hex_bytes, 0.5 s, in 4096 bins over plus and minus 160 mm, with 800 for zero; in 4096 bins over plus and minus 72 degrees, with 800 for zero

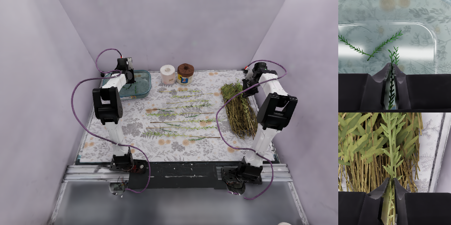R 469 773 588, 3 92 38, 100 -3 -2, 6. L -280 751 712, -6 69 72, 100 1 7, 5. Camera 850, -2 86 52, 100 3 0

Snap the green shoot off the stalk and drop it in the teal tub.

8008057F88027FF7FFFFF6E18038E28087FE801FFF
